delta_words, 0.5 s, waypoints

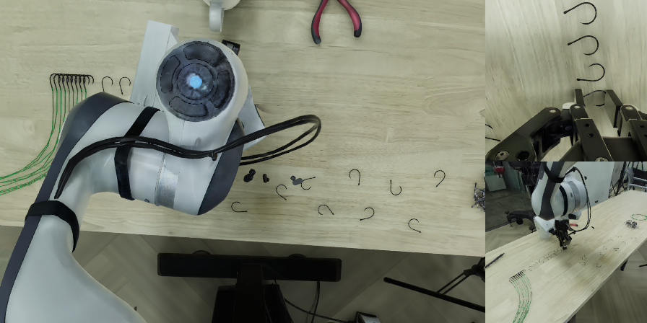R -45 735 9, 0 100 0, 27 0 96, 28. Camera 751, -2 99 -15, 100 2 0

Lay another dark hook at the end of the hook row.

R left 1 up 14 near 8 ccw 1 open 26
